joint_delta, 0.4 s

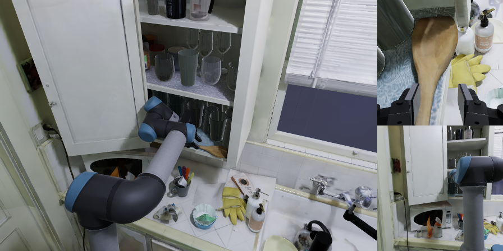R joints -212 -82 87 -108 -133 89, 481 -339 419, -22 -66 -72, -83 51 -21, 36. Camera -410 -16 1192, 78 -24 -58, -30 -96 1

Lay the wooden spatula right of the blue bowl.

R497510489520501527500
